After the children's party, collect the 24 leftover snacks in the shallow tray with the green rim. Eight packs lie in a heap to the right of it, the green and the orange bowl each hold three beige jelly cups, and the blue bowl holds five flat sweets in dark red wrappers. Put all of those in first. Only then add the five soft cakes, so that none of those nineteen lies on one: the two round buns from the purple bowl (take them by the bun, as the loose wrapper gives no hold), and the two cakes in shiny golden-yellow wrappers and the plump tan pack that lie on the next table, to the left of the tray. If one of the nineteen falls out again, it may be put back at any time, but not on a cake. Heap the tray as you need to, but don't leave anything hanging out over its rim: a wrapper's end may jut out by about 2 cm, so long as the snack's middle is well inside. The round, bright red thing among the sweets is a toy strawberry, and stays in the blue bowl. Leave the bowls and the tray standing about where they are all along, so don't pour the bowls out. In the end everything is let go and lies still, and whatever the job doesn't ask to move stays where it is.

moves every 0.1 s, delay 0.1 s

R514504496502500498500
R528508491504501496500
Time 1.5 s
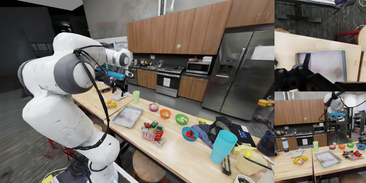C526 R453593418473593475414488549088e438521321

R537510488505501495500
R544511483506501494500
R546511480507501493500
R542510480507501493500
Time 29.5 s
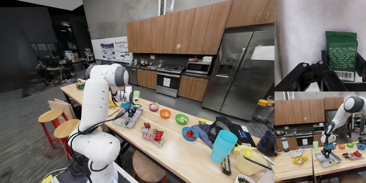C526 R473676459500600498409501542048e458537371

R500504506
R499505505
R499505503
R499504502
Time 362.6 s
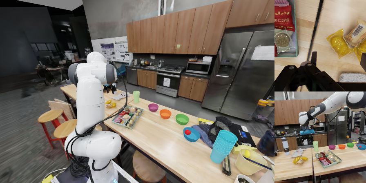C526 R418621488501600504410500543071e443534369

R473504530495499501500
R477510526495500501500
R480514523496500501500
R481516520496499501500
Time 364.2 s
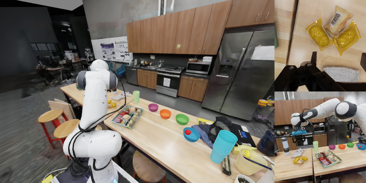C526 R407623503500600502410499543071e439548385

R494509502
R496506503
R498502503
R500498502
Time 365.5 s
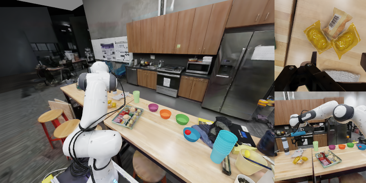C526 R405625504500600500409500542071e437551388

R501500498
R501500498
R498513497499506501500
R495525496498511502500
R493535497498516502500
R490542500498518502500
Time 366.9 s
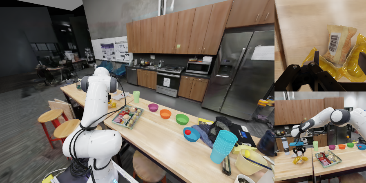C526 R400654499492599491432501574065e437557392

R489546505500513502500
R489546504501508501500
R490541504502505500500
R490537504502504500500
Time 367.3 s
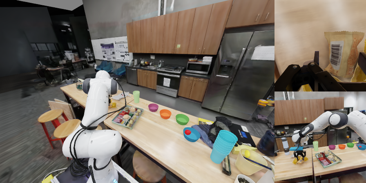C526 R398668498489599490440501580065e436562395

R491529505502504500500
R492523505502503500500
R494515506502503500500
R494509506502503500500
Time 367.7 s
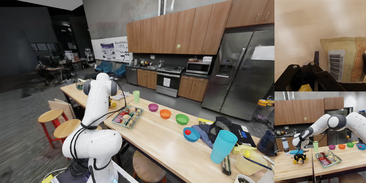C526 R397675498489599490441501580065e436565397

R495506506502503500500
R495504507502503500500
R495504506502503500500
R495504506502503500500
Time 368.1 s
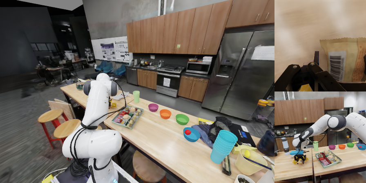C526 R397676498489599490441501581065e435565397

R495504505502502500460
R496504504501501500460
R498503503501500499460
R500501502500500499460
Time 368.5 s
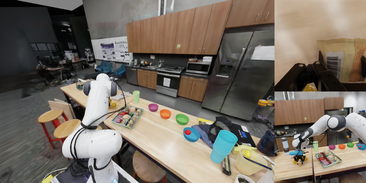C526 R395677499488599492443500582051e435566397

R501501502500500499460
R502501502500500499460
R502501502500499499460
R502501502
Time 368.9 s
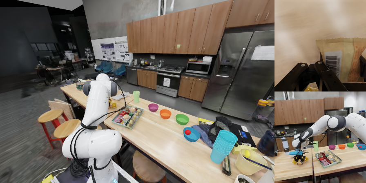C526 R395677499488599492443500582048e435566397

hold
hold
hold
R501494498
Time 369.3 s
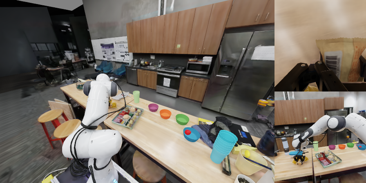C526 R396677500489599493443500582048e435566397

R501487497
R501473495
R501461494
R501450493
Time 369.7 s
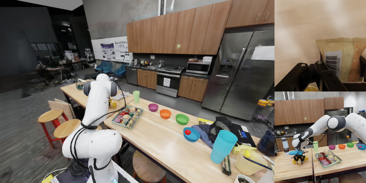C526 R396674500489599493443500582048e435565397

R500443492
R499442490
R498443490
R497445489
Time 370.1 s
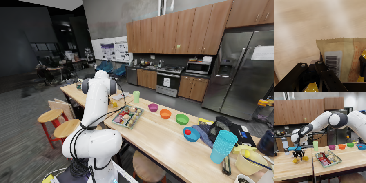C526 R397662501491599493442500582048e435561395

R496446489
R495460489498501503490
R494474489498501503490
R494485490498501503490
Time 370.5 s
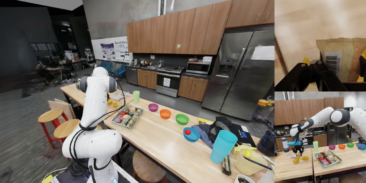C526 R397650501492599494442500581048e435557392

R494491490498501503490
R494492490498501503490
R494492490498501503490
R495492491
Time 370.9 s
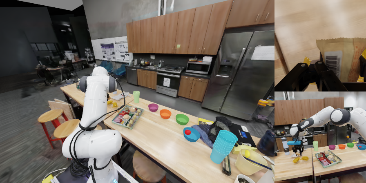C526 R396648500490599493443500582048e435556391

R498493493
R500495494
R502498496
R502501497
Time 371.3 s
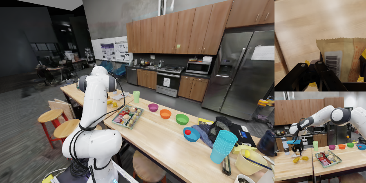C526 R395646499489599492443500582048e435555391

R502502498
R501502500
hold
R499500502
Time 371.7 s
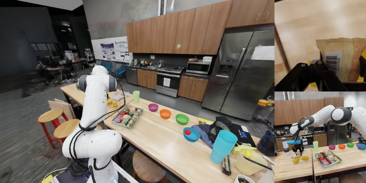C526 R396647498489599491443501582048e436554390

R499500502
R499500502
R500500503
R500500503
R500500503
R500500502
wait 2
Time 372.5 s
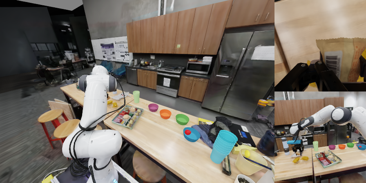C526 R396646498489599492443500582048e436554390

hold
hold
hold
R513501493501497500490
R525501486501495499490
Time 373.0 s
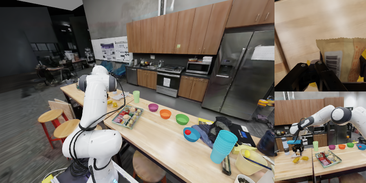C526 R396647498489599492443500582048e436553390

R536500478501493499490
R542499473501491498490
R543497469502491498490
R542497467502490498490
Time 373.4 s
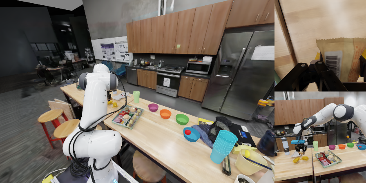C526 R407647494490599493438500579048e440548385

R542497466502490498490
R541497466502490499490
R541497467502490499490
R541497468502490499490
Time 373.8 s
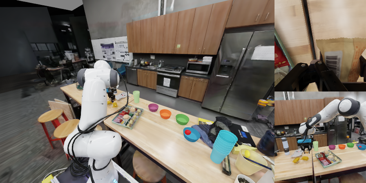C526 R420647486492600494432500574048e444541378

R540497469502490499490
R540497469502490499490
R540497470502490499490
R540496471502491499490
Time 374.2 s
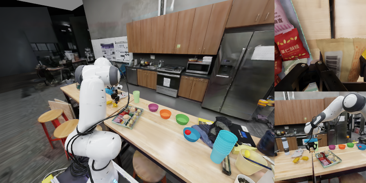C526 R432648478494600494426500568048e447535371

R540496472502491499490
R540495472503491499490
R540495472503490499490
R540495472503490499490
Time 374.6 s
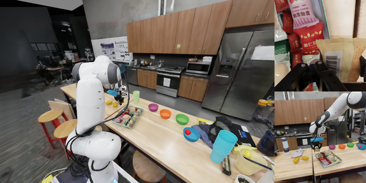C526 R445648470496600495422500562048e449531364

R540495473503490499490
R539495474503490499490
R539495474503490499490
R539495475503490499490
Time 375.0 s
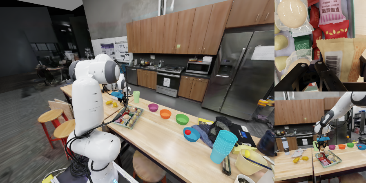C526 R457648462498600497417500556048e450528358

R539497475503490499490
R539498476503490499490
R537505478503490499490
R535511479503490499490
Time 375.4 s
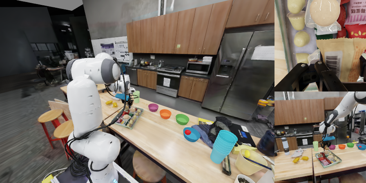C526 R469649454499600498413500549048e450526353

R525523485502492499490
R517532491502494500490
R508534498501495500490
R504534503501496500490
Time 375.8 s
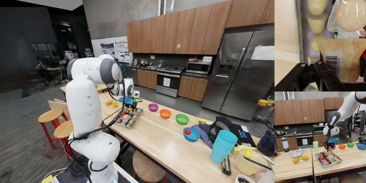C526 R475655449500600500411500545048e452526352

R503527507500497500490
R504521508500497499490
R505513508500497499514
R505507508501497499512
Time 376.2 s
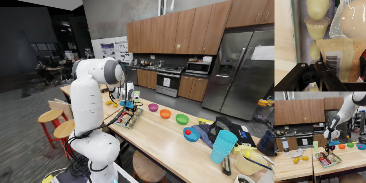C526 R475664448499600500411499545048e453527356

R506503508501497499512
R506501508500497498507
R505501507500497498500
R505501507500497499500
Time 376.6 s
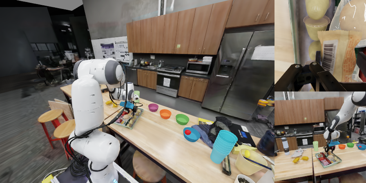C526 R475664448499600500410499544060e454528357

R505501507
R504501507
R502501506
R500501504
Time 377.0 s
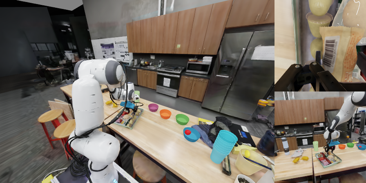C526 R476664449500600500410499543060e454528357

hold
R499485500
R499470499
R498457498
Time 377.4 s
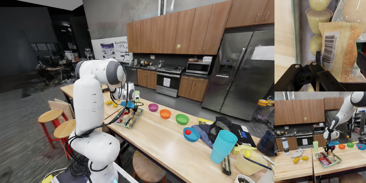C526 R476664451500600501409500542060e454528358

R495447496499499500500
R487447500499496500500
R479451505499494501500
R470463512499492501500
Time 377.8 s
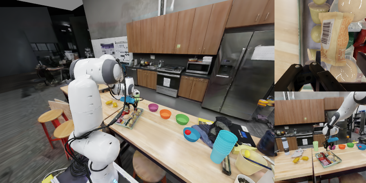C526 R476650454502600501408501539060e452526353

R464474518499492502500
R461484522499492502500
R460491524498491502500
R461496527498491502505
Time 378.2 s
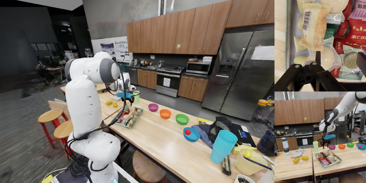C526 R467643460501600502405501532060e450526353

R463498529497491501505
R464499530497491501506
R465499531497491501500
R464498531498492501500
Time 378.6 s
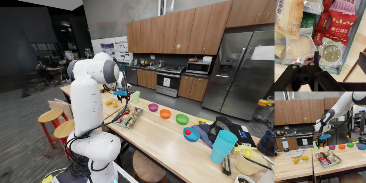C526 R456642469501600502402500522066e449528358

R464498531498491501500
R464498531498491500500
R464497531498491500500
R464497532497491500500
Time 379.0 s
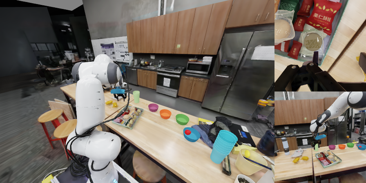C526 R446642479501600502401500513067e448532366

R464497532497491501500
R464497533498491501506
R464497533498491501506
R464498533498491501506
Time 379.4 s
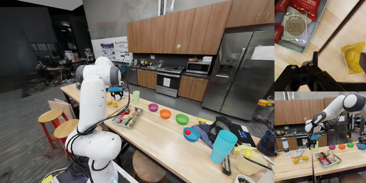C526 R434641489501600502400501502073e447538375

R463498533498491501500
R473498524498494501500
R476500522498494501500
R479501520498495501500
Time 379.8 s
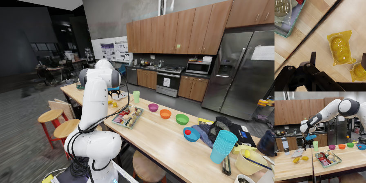C526 R426642497501600502400501495073e445543381

R479500519498495500500
R482500514498496501500
R484502511498497501500
R488504508498497501500
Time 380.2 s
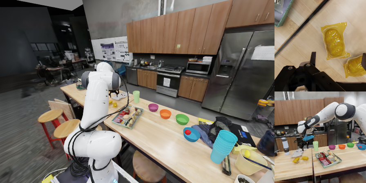C526 R421643502501600502400501490073e443548386

R490505506498497501500
R490505505498498501500
R490504504
R490503503498498501500
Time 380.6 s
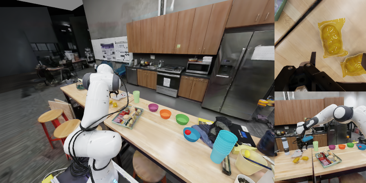C526 R419645505500600502401501488073e443552389

R491502503
R492501502
R493499501
R494497499
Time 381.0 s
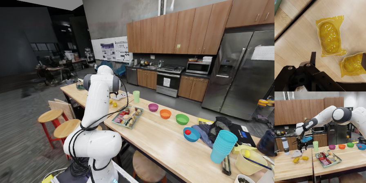C526 R417647506500600501401500487073e442554391

R495496498
R496496497
R496496497
R496496497
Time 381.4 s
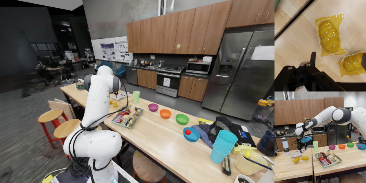C526 R417647507500600501401500487073e442555391

R497496497
R498497498
hold
hold
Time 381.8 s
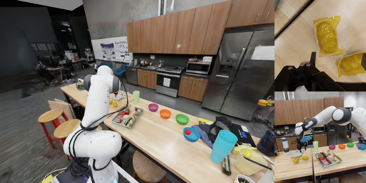C526 R416646506500600500401500486073e442555391

hold
hold
hold
hold
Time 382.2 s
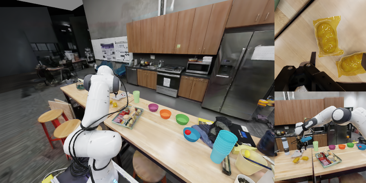C526 R416646506500600500401500487073e442555391

hold
hold
R504512501500495499500
R508523502500491499500
R509534503500488500500
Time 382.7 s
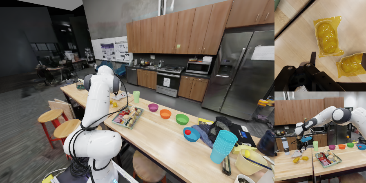C526 R417648506500600499401500483073e442556392

R508540505501487501500
R504542505502488501500
R501541504502489501500
R499540503502492500500
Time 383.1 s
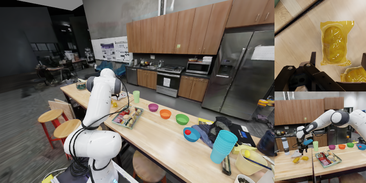C526 R420659506500600498404500472073e443560394

R498539502503495500500
R498536502503498500500
R498533502
R499526502
